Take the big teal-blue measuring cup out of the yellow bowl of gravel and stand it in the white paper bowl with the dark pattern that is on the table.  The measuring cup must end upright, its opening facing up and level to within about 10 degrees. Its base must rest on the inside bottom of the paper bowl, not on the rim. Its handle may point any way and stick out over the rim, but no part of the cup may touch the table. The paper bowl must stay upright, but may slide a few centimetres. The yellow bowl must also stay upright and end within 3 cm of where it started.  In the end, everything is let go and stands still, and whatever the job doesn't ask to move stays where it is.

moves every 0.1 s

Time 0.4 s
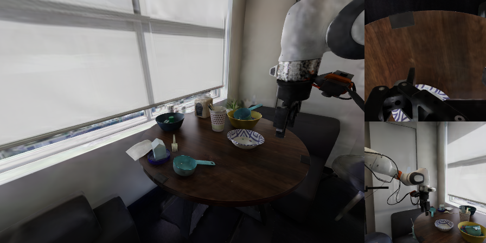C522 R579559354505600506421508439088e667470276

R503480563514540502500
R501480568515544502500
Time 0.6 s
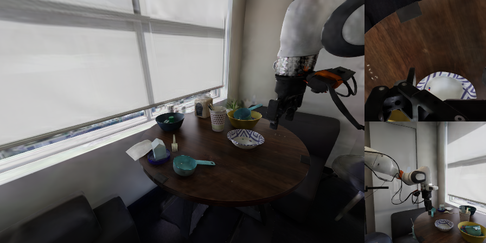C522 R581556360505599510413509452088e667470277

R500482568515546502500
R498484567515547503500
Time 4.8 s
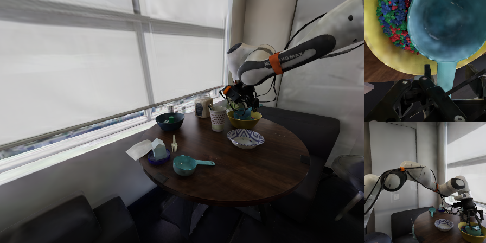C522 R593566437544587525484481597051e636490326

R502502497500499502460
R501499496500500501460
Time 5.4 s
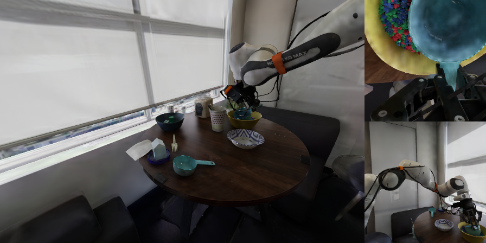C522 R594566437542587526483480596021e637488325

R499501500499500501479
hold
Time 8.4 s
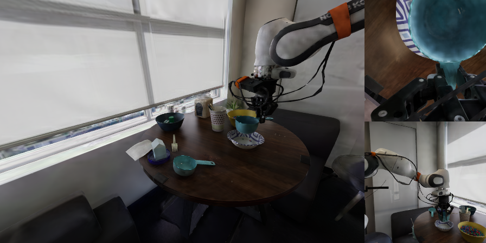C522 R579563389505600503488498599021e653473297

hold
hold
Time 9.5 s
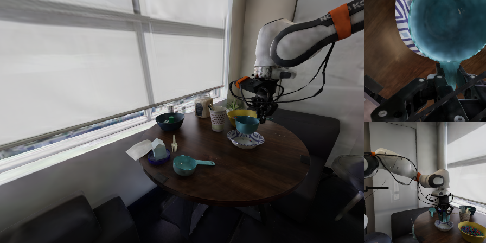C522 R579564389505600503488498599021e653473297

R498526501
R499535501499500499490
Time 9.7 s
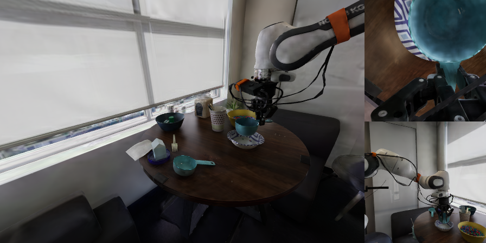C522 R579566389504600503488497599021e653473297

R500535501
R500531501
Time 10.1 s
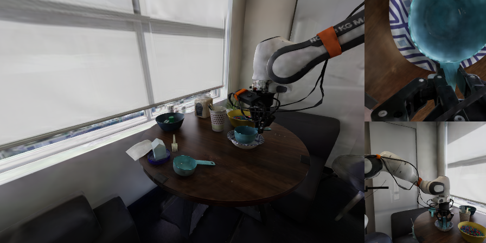C522 R579576389504600501488499599021e651474301

R500508502
R501504501
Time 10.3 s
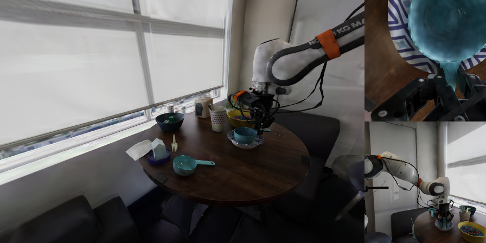C522 R579577389504600501488499599021e651474301

R501502501
R501502502
R501501502
R501502502
R501502502
R501501502
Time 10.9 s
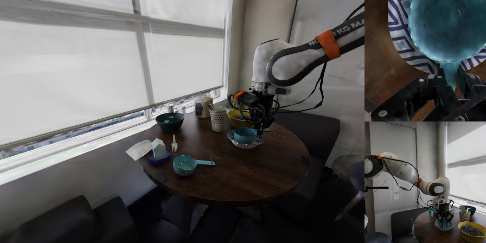C522 R579577389504600501488499599021e650474301

R502501502
R501501502
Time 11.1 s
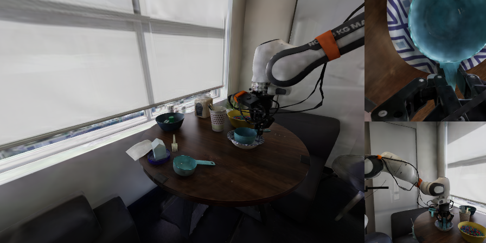C522 R579577389505600502488499599021e650474301

R501500501
hold
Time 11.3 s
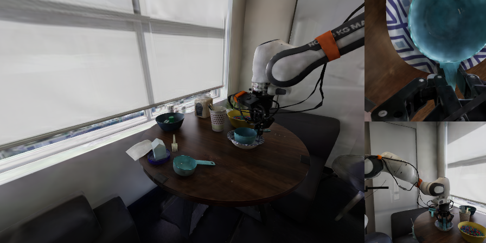C522 R579577389505600502488499599021e650474301

hold
R500500500500500499531
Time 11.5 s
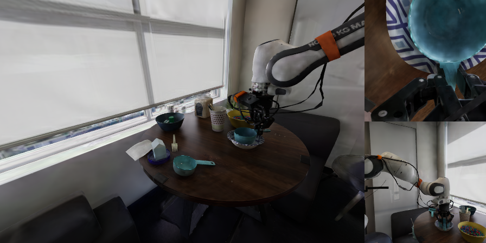C522 R579577389505600502488498599021e650474301

R500499500500500500531
R500499500500500500531
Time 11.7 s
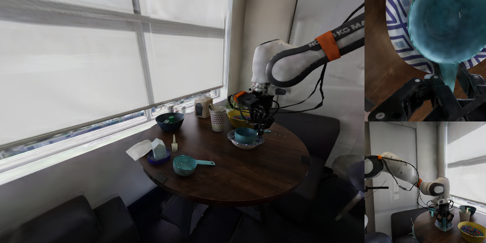C522 R579577389505600502488498599033e650474301

R500499500500500500523
R500489500500500500514
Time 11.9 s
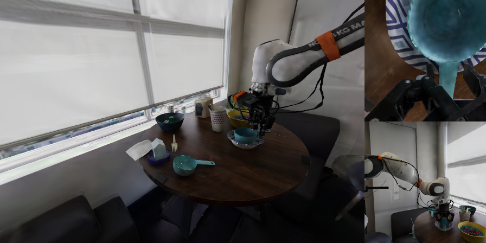C522 R579577390505600502488498599049e650474301

R500479500500500500505
R500460500500500500512
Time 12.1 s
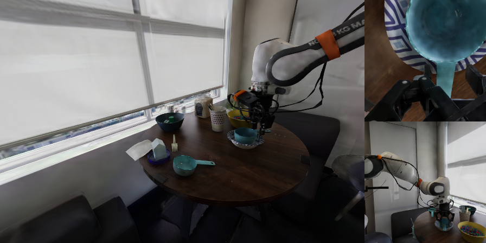C522 R578575390505600503488497599052e650474301

R502443498499500499512
R503436495499500499534
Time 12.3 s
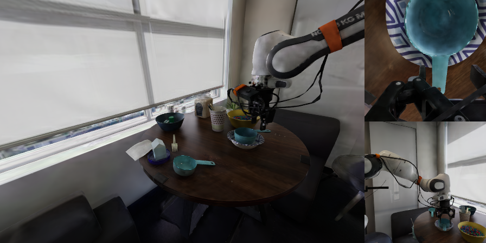C522 R578568391505600504489497599063e651473299

R503436494498499499525
R503456493498499499524
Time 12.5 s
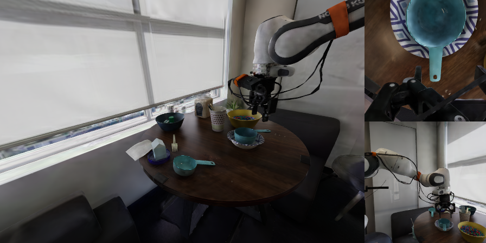C522 R579559391505600505489496599077e652473298

R502475493497499499515
R502490493497499499506
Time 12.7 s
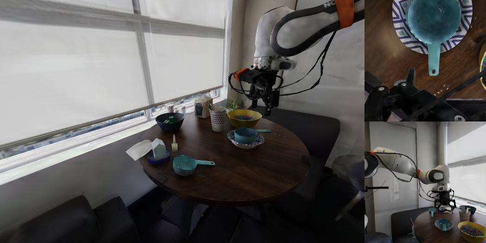C522 R579555391505600505489495599088e653473297

R502497493497499499500
R502498494497499499500
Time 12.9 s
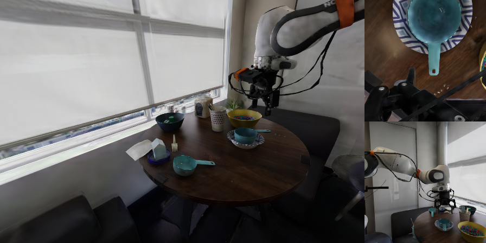C522 R579555391505600505489496599087e653473297

R502498494497499499500
R501497495497499500500
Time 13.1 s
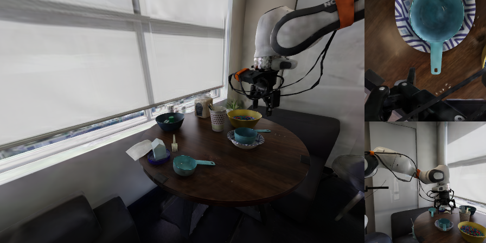C522 R579555390506600504489497599087e653473297

R500497497
R499497498
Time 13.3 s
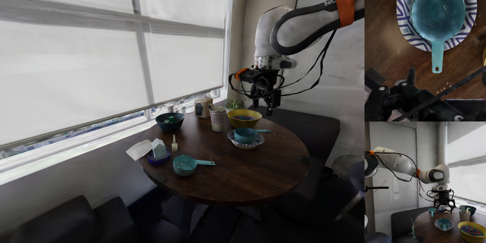C522 R580555390507600504489497599087e653473297

R498499499
R498500499
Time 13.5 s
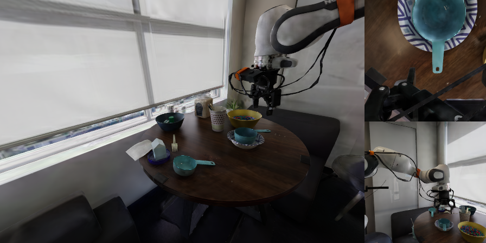C522 R579555390506600503489498599087e653473297

hold
hold
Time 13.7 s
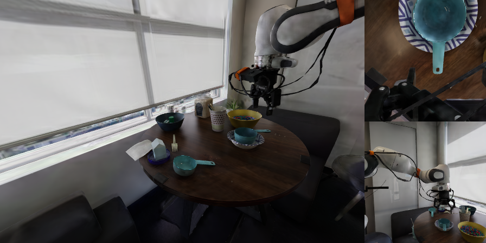C522 R579555389506600502488498599087e653473297

hold
hold
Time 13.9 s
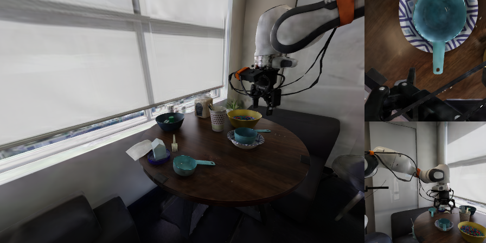C522 R579555389506600502488498599087e653473297

hold
hold
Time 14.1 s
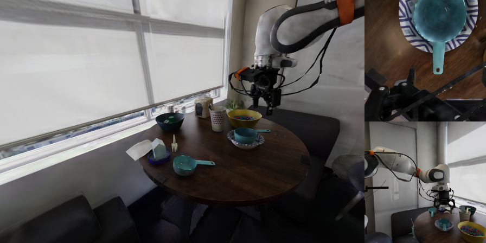C522 R579555389506600502488498599087e653473297

hold
hold
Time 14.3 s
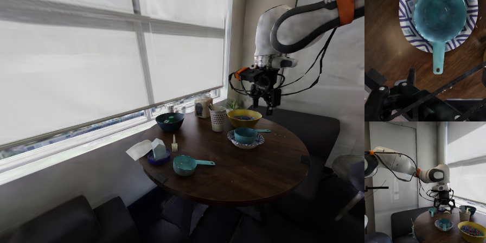C522 R579555389506600502488498599087e653473297

hold
hold
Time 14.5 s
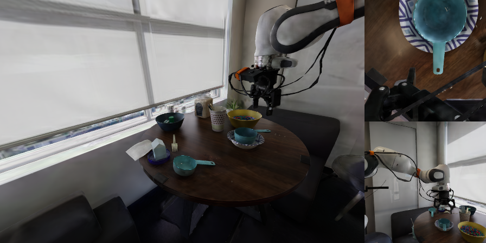C522 R579555389506600502488498599087e653473297

hold
hold
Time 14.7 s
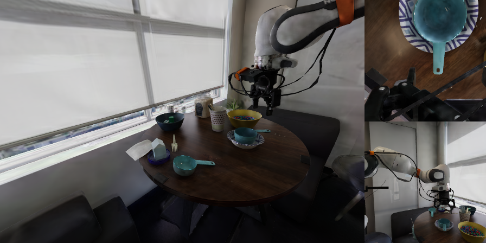C522 R579555389506600502488499599087e653473297

hold
hold
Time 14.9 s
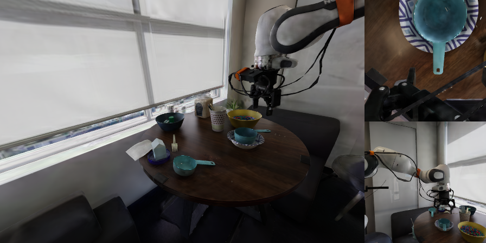C522 R579555389506600502488499599087e653473297

done
